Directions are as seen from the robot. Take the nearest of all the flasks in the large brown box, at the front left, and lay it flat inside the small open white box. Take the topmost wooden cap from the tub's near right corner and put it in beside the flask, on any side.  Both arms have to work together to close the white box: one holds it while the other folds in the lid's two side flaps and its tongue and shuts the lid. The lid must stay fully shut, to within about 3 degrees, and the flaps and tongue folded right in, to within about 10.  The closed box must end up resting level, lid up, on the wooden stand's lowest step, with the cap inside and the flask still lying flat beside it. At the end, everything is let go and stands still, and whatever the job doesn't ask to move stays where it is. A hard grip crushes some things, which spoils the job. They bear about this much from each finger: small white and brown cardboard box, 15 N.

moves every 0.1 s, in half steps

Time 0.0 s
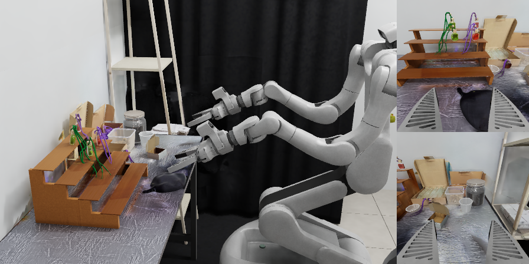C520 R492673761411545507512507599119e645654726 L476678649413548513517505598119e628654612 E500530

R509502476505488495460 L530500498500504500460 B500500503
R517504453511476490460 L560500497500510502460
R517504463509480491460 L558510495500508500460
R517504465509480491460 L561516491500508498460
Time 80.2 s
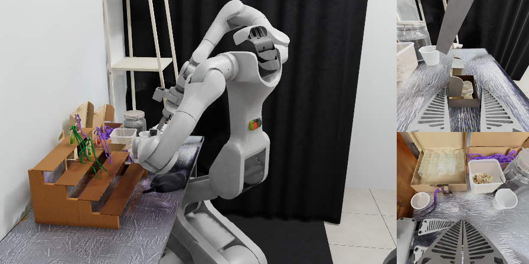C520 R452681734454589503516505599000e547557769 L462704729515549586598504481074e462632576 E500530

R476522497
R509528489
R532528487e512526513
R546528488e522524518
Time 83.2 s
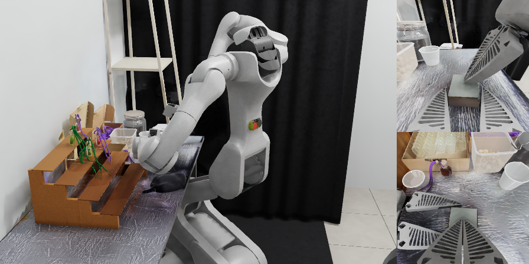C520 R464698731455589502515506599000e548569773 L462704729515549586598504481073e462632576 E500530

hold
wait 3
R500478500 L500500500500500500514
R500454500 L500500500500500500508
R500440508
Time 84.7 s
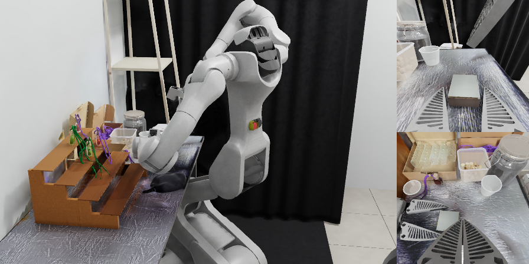C520 R468681743455589502515506599000e564557774 L462704729515549586598504481081e462632576 E500530

R503482519
R502484517
R501486516
R499488514
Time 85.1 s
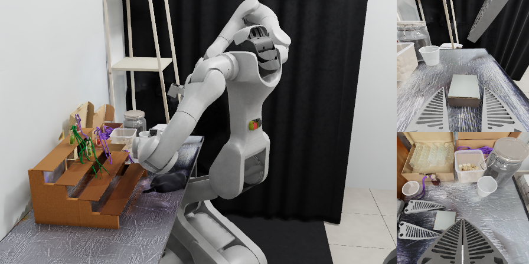C520 R469679745455589502515506599000e567555774 L462704729515549586598504481081e462632576 E500530

R501488513
R501488513
R499490511
R498494507
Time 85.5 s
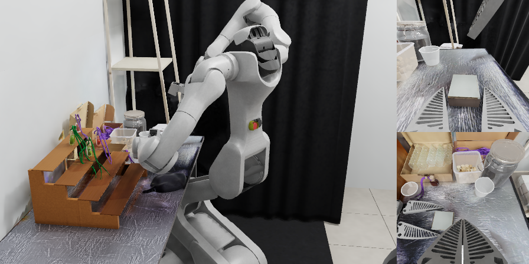C520 R469678747455589502515506599000e569554774 L462704729515549586598504481081e462632576 E500530

R500496503
R499496501
R499496501
R499496501
hold
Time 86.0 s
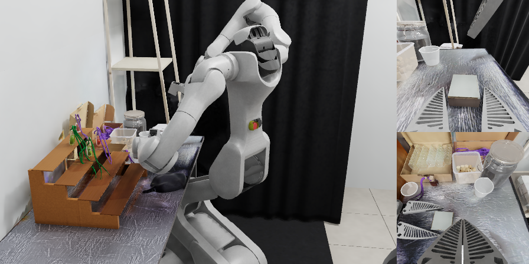C520 R469677748455589502515506599000e569554774 L462704729515549586598504481081e462632576 E500530

L500500500500500500495
L500500500500500500495
L500500500500500500495
L500500500500500500495
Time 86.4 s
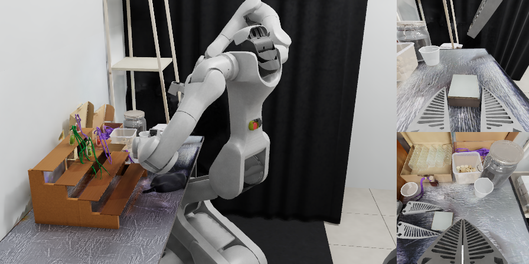C520 R469677748455589502515505599000e569554774 L462704729515549586598504481074e462632576 E500530

L500500500500500500495
L500500500500500500495
L500500500500500500495
L500500500500500500495
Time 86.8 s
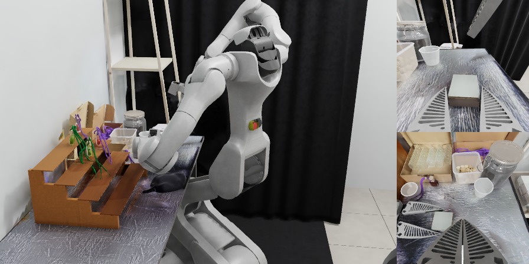C520 R469677748455589502515505599000e569554774 L462704729515549586598504481072e462632576 E500530

L500500500500500500508
hold
hold
hold
L500474500
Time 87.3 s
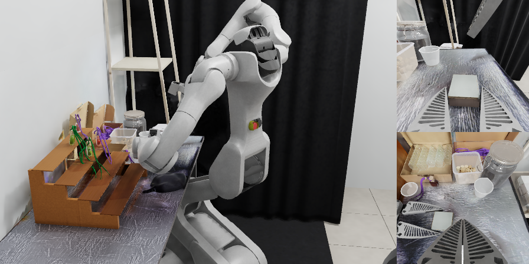C520 R469677748455589502515505599000e569554774 L462703729515549586598504481072e462631576 E500530

L500446500
L500438492
L502444482499498501500
L499466455497492500500
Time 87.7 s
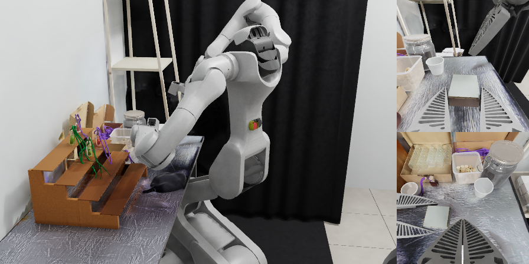C520 R469677748455589502515505599000e569554774 L459690727512548587598506484072e462625571 E500530

L500484435499488499500
L509500432497488497500
L512502430499488496500
L506500427499486496500
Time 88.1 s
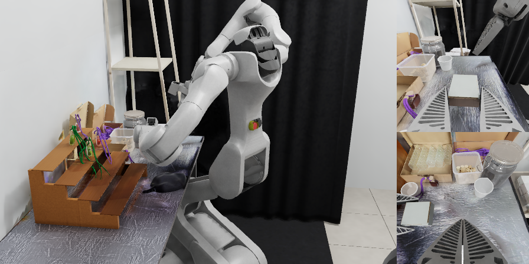C520 R469677748455589502515505599000e569554774 L456686715503548588600507493072e468616561 E500530

L508506423497486494500
L513508445497490494500
L508506447499490496500e557488462
L496494436500486500500e573482455
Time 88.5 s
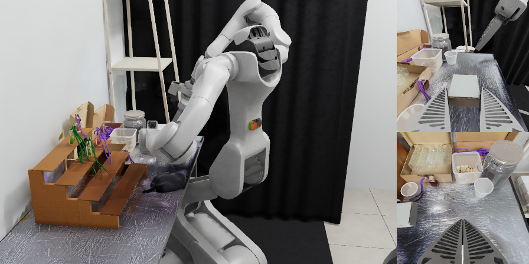C520 R469677748455589502515505599000e569554774 L456686703496549587600506502072e479611552 E500530

L498494426500484497500
L505500449499490496500
L502502449500490497500
L492494437501490499500
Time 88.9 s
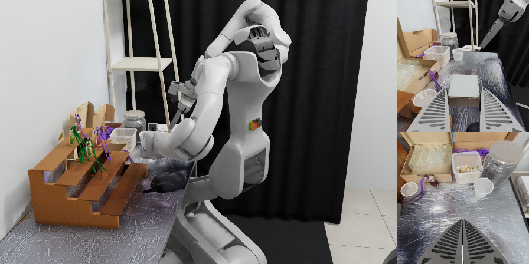C520 R469677748455589502515505599000e569554774 L454685691489549587599505510072e491606545 E500530

L489496426500488497500
L485502427499490499500e578480478
L484502431499492499500e573492485
L476500441501494499500
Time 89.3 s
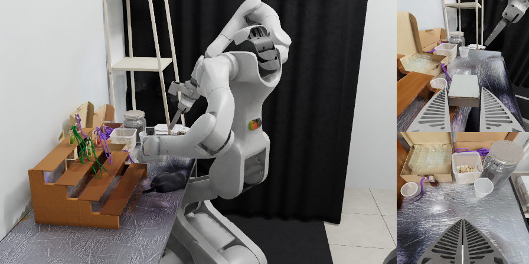C520 R469677748455589502515505599000e569554774 L451684678485549586599505515072e504602541 E500530

L485502462
L486502470e534508499
L486502470e538514500
L480502472
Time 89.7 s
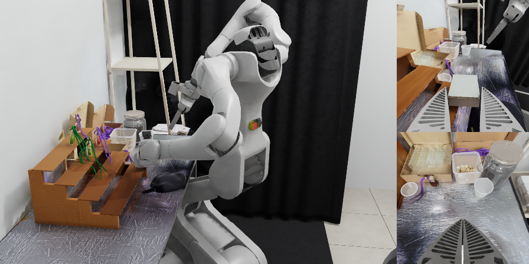C520 R469677748455589502515505599000e569554774 L449685671485549586599504515072e510603540 E500530

L483500478
L487498482
L492498485e528516504
L494500487e532520506
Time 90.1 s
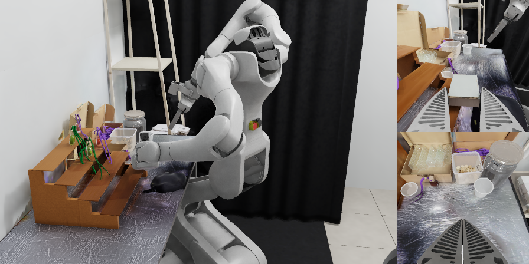C520 R469677748455589502515505599000e569554774 L448685668485549586599504515072e513604541 E500530

L486498488
L488498487
L492500488
L495498494e514510504
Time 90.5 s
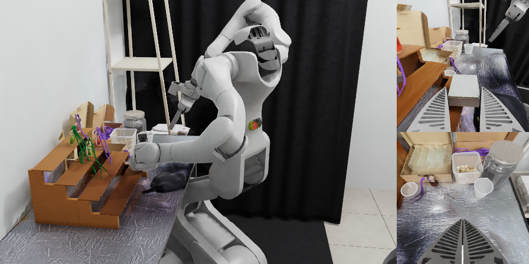C520 R469677748455589502515505599000e569554774 L446685665485549586599504515072e515605541 E500530

L496498498e514510504
L494498500
hold
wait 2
L487506506500496500500
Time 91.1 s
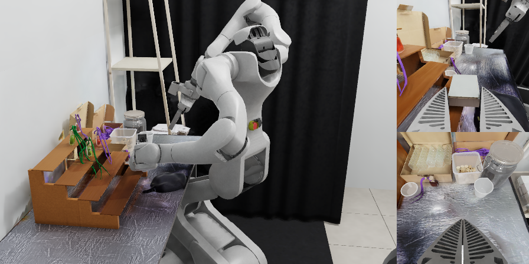C520 R469677748455589502515505599000e569554774 L445685665484549586599504516072e516607542 E500530

L480510513
L480510513500496500500
L483508508
L488508505
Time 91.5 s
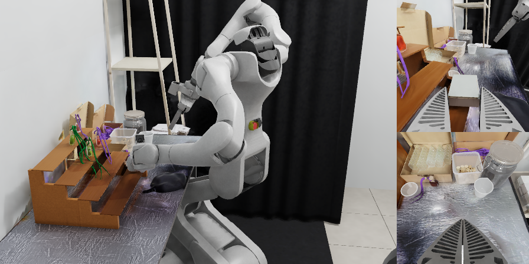C520 R469677748455589502515505599000e569554774 L442687667482548586598504518072e514609542 E500530

L490510504e500516506
L490512504500498500500e501516507
L491508502
L493510501
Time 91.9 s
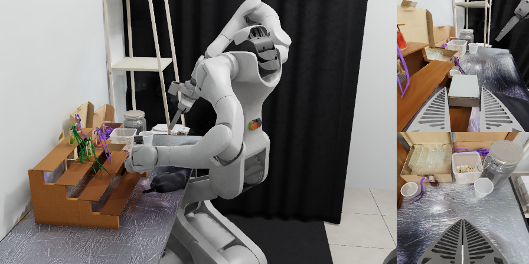C520 R469677748455589502515505599000e569554774 L441688668482548585598504519072e514612543 E500530

L493514501
L494510500
L496502501
hold
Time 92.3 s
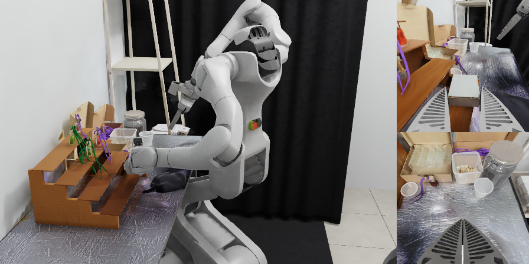C520 R469677748455589502515505599000e569554774 L440690668481549585598504519072e513613544 E500530

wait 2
L500500500499500501514
L500500500499500501510
L501500501500500500505
hold
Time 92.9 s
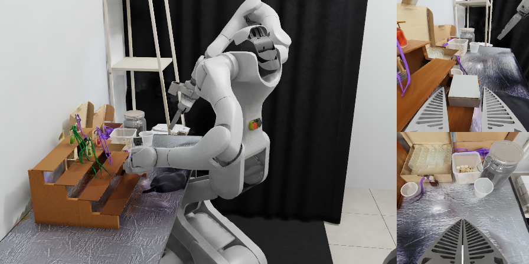C520 R469677748455589502515505599000e569554774 L440690668481549585598505519081e514612543 E500530

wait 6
L505490482
L507482464
L521470451
L532462446
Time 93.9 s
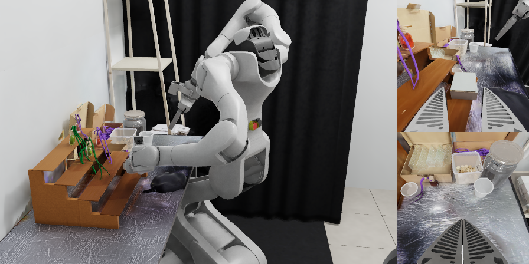C520 R469677748455589502515505599000e569554774 L442686661481549585598505519081e519607542 E500530

L545456440
L554452435e600458509
L536470459e574484514
L508490485
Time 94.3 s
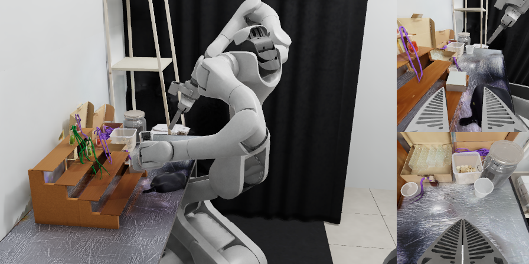C520 R469677748455589502515505599000e569554774 L449678651481549585598504519081e532600542 E500530

hold
hold
hold
hold
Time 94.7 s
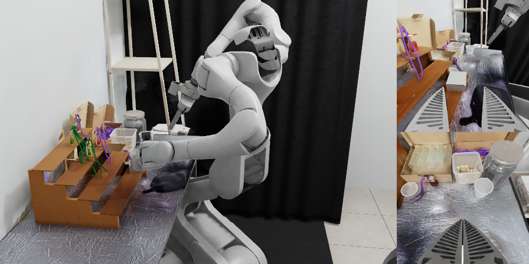C520 R469677748455589502515505599000e569554774 L449678651481549585598504520081e533600543 E500530

hold
hold
hold
hold
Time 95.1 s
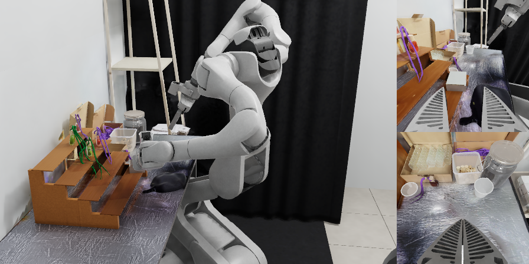C520 R469677748455589502515505599000e569554774 L449678651481549585598504520081e533600543 E500530

hold
hold
hold
hold
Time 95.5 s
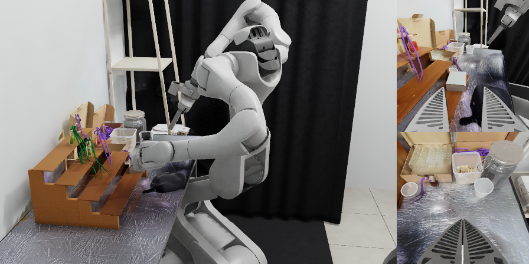C520 R469677748455589502515505599000e569554774 L449678651481549585598504519081e533600543 E500530

done
